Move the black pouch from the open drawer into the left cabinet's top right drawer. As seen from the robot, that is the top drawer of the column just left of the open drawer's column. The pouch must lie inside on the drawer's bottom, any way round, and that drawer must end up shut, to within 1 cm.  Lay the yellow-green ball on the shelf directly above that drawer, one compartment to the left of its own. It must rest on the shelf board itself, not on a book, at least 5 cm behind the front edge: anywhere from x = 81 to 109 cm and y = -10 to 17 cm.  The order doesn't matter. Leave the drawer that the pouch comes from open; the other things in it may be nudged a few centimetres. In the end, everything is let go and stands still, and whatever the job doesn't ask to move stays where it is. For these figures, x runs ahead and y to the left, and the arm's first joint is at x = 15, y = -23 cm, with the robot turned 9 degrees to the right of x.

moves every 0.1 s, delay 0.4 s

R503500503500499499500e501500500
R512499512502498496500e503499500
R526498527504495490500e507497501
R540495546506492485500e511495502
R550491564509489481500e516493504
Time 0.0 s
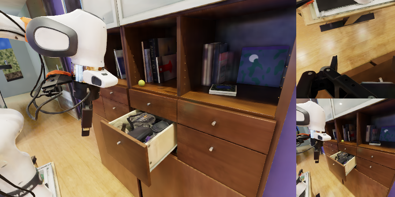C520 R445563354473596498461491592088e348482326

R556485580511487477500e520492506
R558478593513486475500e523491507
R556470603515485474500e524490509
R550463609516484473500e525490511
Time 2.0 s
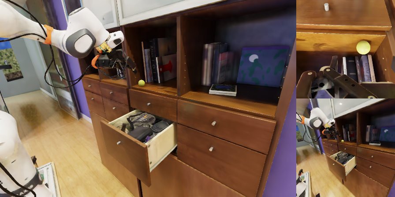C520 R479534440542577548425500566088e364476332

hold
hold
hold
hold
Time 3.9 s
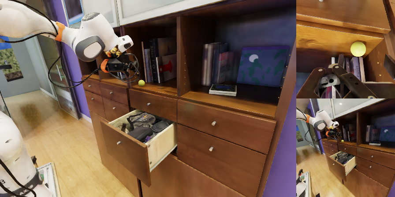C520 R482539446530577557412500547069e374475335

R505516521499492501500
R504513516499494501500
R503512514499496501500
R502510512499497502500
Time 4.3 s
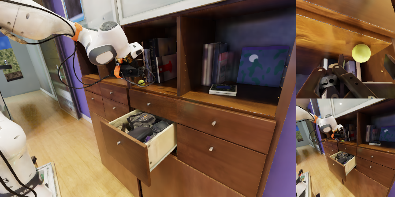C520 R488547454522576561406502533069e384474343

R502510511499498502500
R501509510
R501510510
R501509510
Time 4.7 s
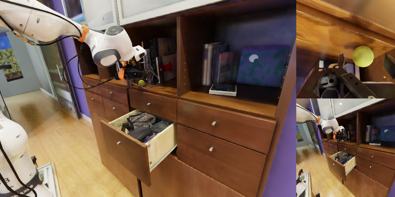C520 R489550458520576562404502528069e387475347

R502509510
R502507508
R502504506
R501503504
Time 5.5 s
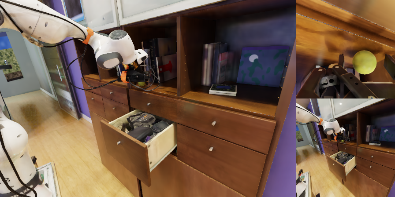C520 R490554461518577561404501527069e389475352

R500502502
hold
hold
hold
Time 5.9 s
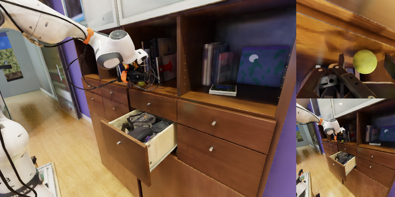C520 R490554462518577562404501527069e390475352

hold
R499499500501499500460
R499499500501499500460
R499500500500499500460
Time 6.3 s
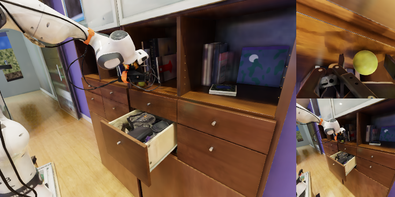C520 R490555462518577561404501527069e390475352

R499500499500500500460
R499500499500500500460
R499500499500500500465
R499500499500500500464
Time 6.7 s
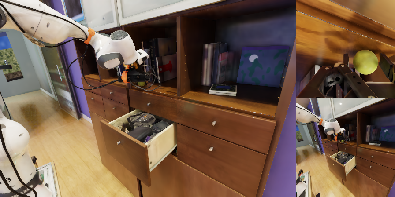C520 R490555462518576562404501527051e390475352

R499500499500500500464
hold
hold
hold
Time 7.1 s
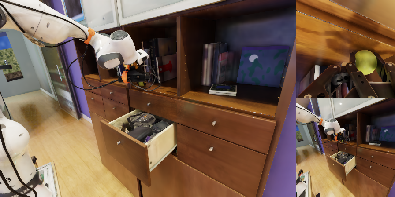C520 R490555462518576562404501526036e390475352

hold
R493483485
R487467471
R476461463500502501490
R467462458500504501490
R461471461500505501490
R453479474500505501490
R449485485499505501490
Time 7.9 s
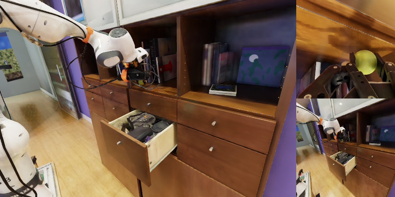C520 R490551460518577562403502526036e388475349

R455490492499505500490
R458492503499505500490
R462494511499506499490
R465495516499507499490
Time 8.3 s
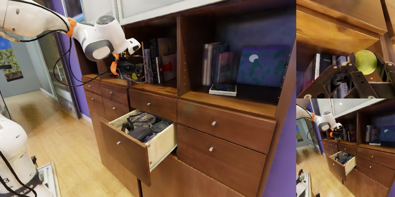C520 R482541452519576562404500529036e381474337

R466495521499507498490
R468495524500507497490
R468494526500507497490
R479496517500506497490
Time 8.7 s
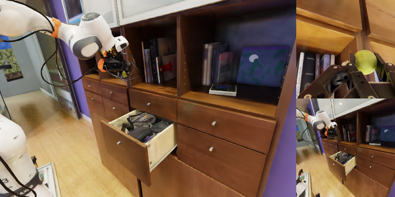C520 R467538455519577561405499531036e374475331

R480495517501506498490
R480494519501507498490
R477494522501507497490
R481494519500506497490
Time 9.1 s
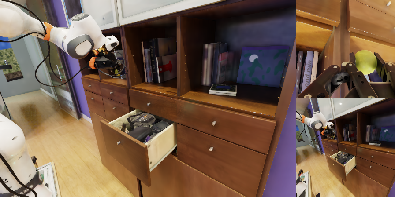C520 R455536463521577560406499534036e370475332

R484494518501505497490
R489493516501505498490
R492493516501505498490
R493493515501505498490
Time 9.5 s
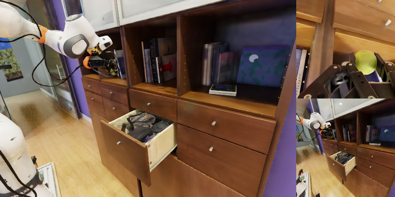C520 R449535469522578559407499537036e368475334

R495494514501504498490
R497495513501504498490
R499495513501503498490
R500496513501503498490
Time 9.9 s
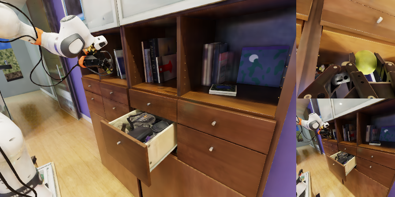C520 R441534473524578558408499539036e366475335

R500496513501503498490
R500497513501503498490
R501497511501503498490
R503497509501503498490
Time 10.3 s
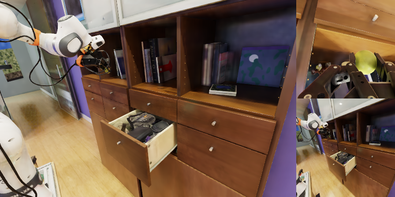C520 R438533476525577558408499540036e365475336

R505497508501503498490
R506497507501503498490
R506497507501503498490
R506497507501502498490
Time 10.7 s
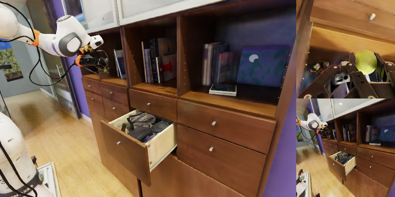C520 R437533477525577558409499541036e365475337

R504498506
R503499504
R502500502
hold
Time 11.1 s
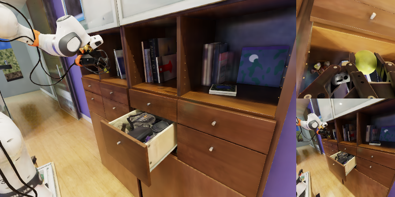C520 R437533478527577558409500542036e365475337

hold
hold
hold
R506506511
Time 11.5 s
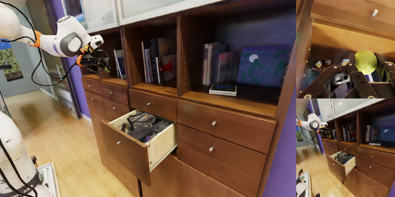C520 R438533479528577558410501543036e366475339

R513512523
R518516531
R522520538
R524522542
R523520541
R523520542
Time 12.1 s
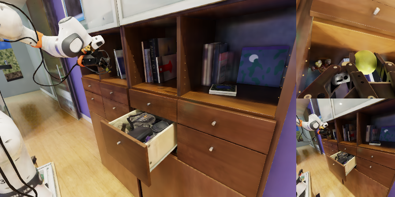C520 R440534482529576558410501543036e367475341

R523519543
R521518541
R520519539
R517518535
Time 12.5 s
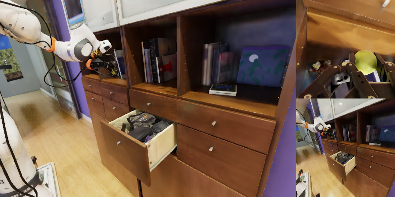C520 R446540492529576558410502543036e376474352

R515516530
R510512523
R507511518
R504511514
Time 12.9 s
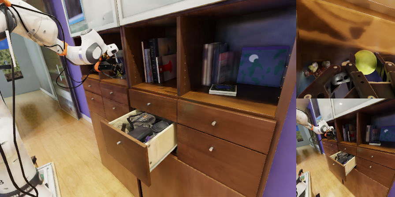C520 R452545502529577558410501543036e385476361

R503511511
R501509509
R500508507
R500508507
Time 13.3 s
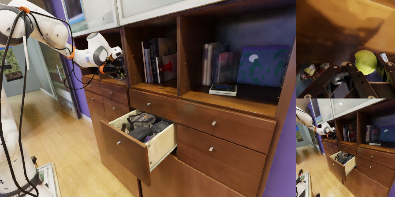C520 R456549508528577558410501543036e391478367

R500509506
R500510506
R500510506
R499507505
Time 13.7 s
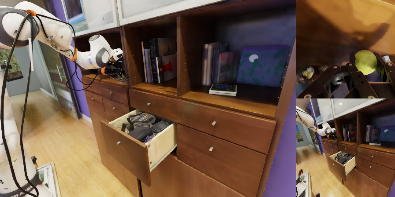C520 R457552510528576558410501543036e393479370

R499504503
R498502502
R498502502
R498502502499500500524
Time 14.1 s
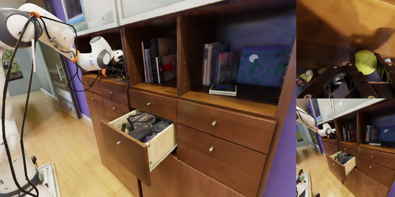C520 R457554511528576558410501543036e394480371

R498502502499500500524
R498502501499500500524
R499502500500500500516
R500501499500500500507
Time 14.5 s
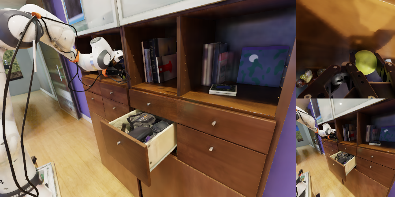C520 R458555512528576558410501543036e395480371

hold
hold
hold
hold
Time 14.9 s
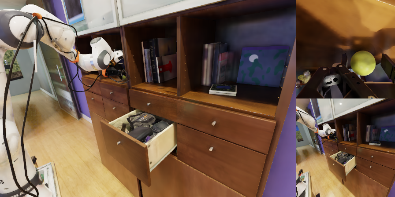C520 R457555512528576558410501543060e395480372

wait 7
R491486486
R482472473499501501500
R471471463498503501500
R461477456497504501500
R458487455496505501500
R456498455495507502500
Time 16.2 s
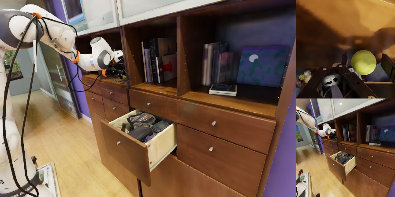C520 R457555512528576558410500543060e395480372

R456505456494508502500
R461508459494508501500
R463517463494510501475
R466525466493512502475
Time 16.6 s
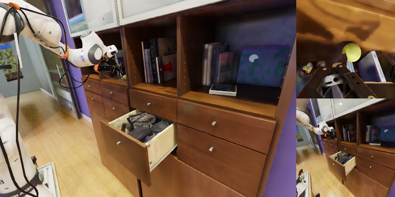C520 R448546505529576558411499546060e386476363

R471527471493512502479
R476533475493512502489
R480536478493513501500
R484536481493513501500
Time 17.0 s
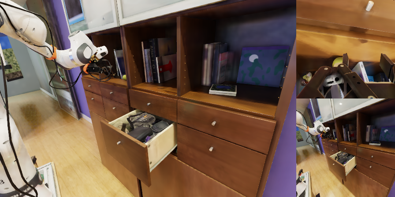C520 R436548497531578554414498552052e378475356

R490540487494511501500
R496542493495509501500
R501542497495507500500
R504534500496506500500
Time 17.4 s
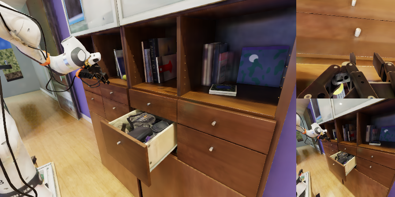C520 R427557493533582547420498560036e375474355

R507526504498504500500
R510519508
R511514511
R511511513
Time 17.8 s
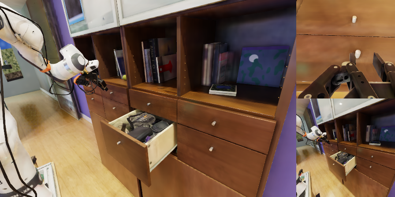C520 R424569491536584540425500567036e376475358

R508507512
R507505512
R507503511
R508502512
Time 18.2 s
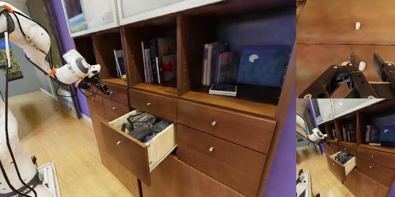C520 R426575491537585538427501569036e380476361

R509502512
R509502511
R507502509
R505501507
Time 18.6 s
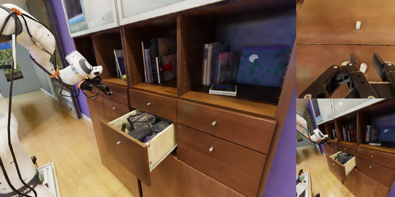C520 R427577493537585538427501569036e383476364

R504500505
R504499504
R504498503
R503499503
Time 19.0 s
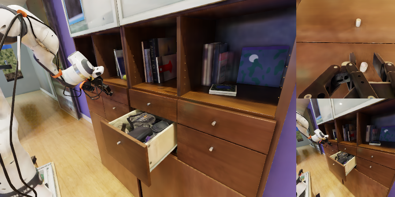C520 R429578495536585538427500568036e386477366

R502499502
hold
hold
hold
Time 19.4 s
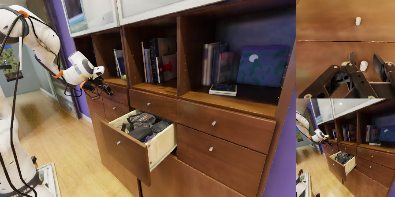C520 R429578496537585539427500569036e386477366

hold
R500500498
hold
R500500499499500500465
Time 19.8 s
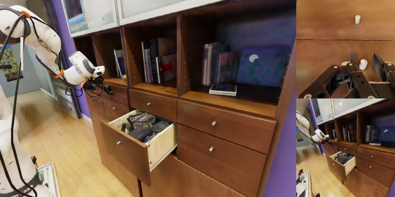C520 R429578496537584539427500569036e387477367

R500500499499500500465
R500500499500500500468
R499500500500500500478
R500500499500500500488
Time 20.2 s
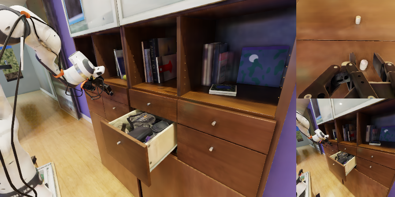C520 R430578496537585539427500569034e387477367

R500500499500500500488
R500500499500500500488
hold
hold
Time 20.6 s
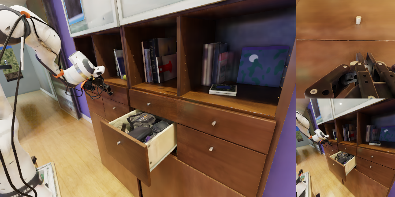C520 R430578496537585538427501569013e386477366

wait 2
R494500493
R488500487
R478500476
R468500466
R460500457
R464500461
R462500460
R462500459
R460500457
R466499464
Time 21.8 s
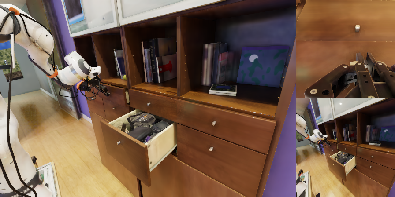C520 R424578490537585537428501569013e381476362

R465499463
R464499462
R462499460
R468499466
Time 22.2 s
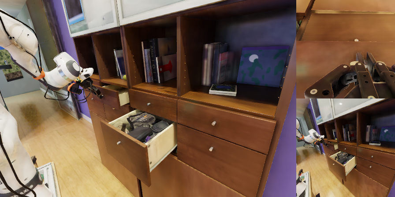C520 R415578481537585536429502570013e371475354

R468499466
R470499468
R472499470
R474499472
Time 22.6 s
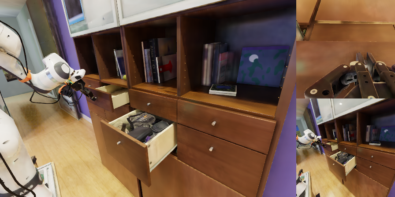C520 R406578472537585536429502570013e363475345

R477499476
R480499479
R486499485
R488499487
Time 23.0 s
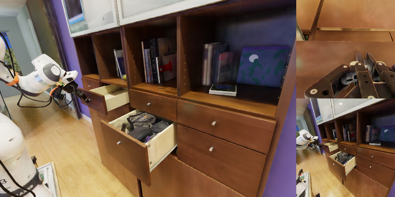C520 R399578464538585537428501570013e357477335

R489499488
R489499488
R488499487
R488499487
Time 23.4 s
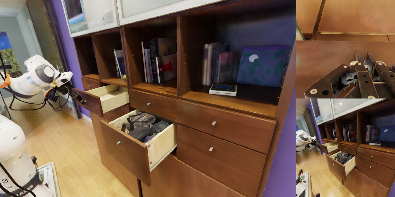C520 R395578460538585537428501570013e355478330

R489499488
R491499490
R493499492
R494499494
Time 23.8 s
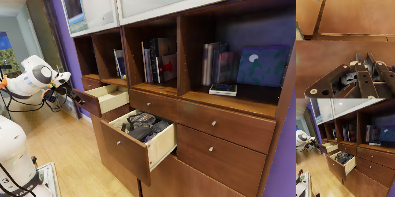C520 R393578458538585538428501569013e354479327

R495499495
R496499495
R497499497
R499499498
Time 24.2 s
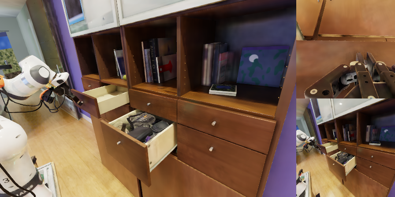C520 R392578457538585538428501569013e354480325

hold
R501499501
R502499502
R502499502
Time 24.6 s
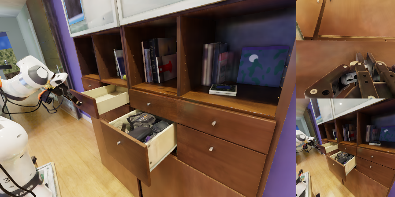C520 R390578455537585538428501569013e353481323

R502499502
R502499502
R502499502
R502499502
R502499502
R502499502500500500523
R502499502500500500523
R502499502500500500522
R501499502500500500513
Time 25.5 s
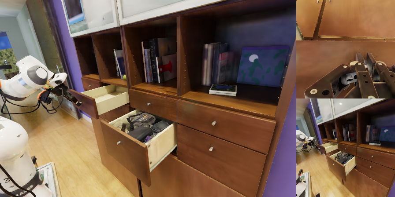C520 R390578455537585538427501569013e353481322

hold
hold
hold
hold
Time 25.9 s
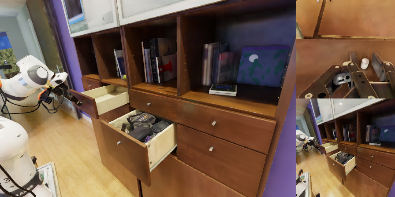C520 R391578455537585538427501568032e353481322

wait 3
R499502500
R494498488497500503540
R489494476494500506540
R499493466492500509540
R510490460492499510540
R521491457493498510531
